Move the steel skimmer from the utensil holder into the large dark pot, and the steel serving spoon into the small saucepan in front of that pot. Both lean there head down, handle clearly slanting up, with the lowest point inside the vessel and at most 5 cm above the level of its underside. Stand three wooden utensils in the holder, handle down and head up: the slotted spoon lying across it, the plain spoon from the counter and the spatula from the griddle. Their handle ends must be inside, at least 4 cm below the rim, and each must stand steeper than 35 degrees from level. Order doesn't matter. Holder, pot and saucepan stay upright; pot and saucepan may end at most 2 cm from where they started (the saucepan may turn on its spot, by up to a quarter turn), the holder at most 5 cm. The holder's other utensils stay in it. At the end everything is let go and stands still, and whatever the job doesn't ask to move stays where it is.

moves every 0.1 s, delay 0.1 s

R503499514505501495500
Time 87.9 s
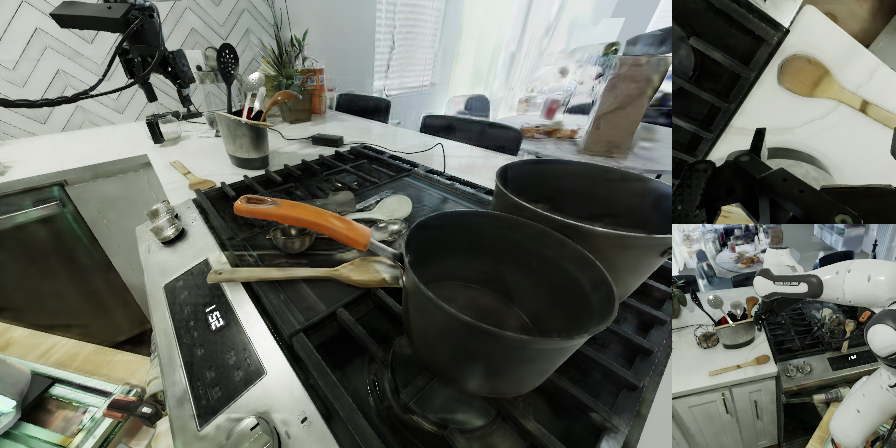C533 R409525409497599516405492531089e350449294

R506498528510502490500
R508498539513503485500
R508498542514504483500
R508498543515505483500
R509498543515505483500
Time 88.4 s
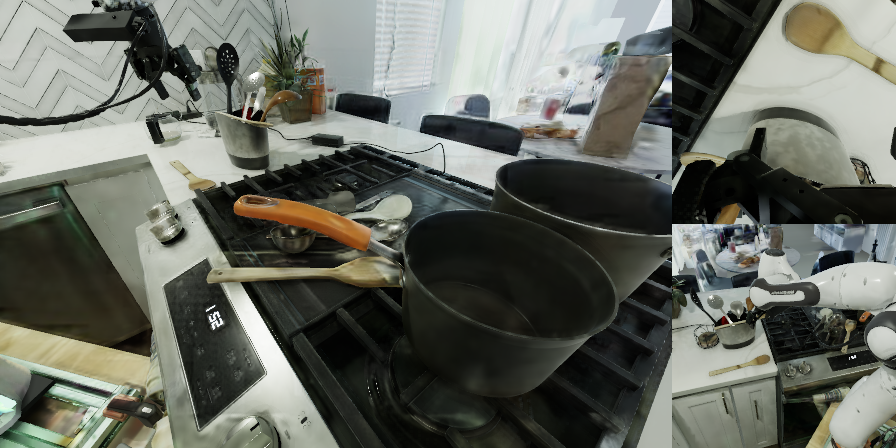C533 R411524423513594531406502533089e349449296

R511498542515505484500
R513498542514505484500
R514498542513504486490
R514498543512504487490
R514498544511504488482
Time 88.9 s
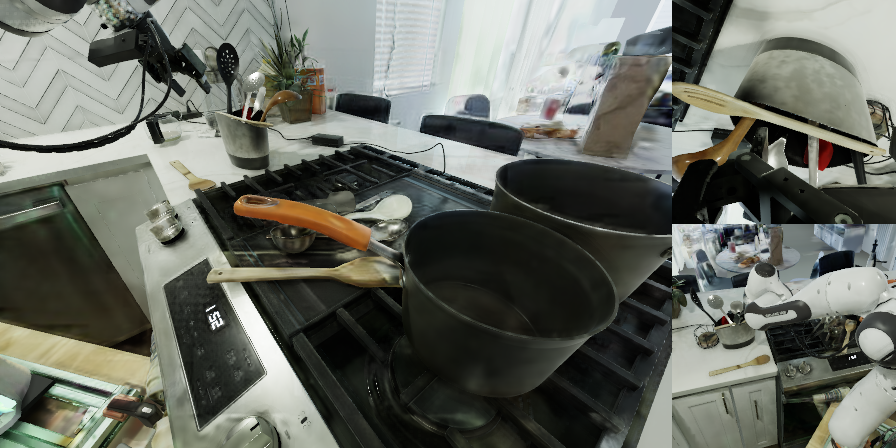C533 R414523439532582547409513539078e349449302

R514497546511504489491
R515495548510503490480
R516494550509503491488
R516493549508503492477
R515494545507502494486
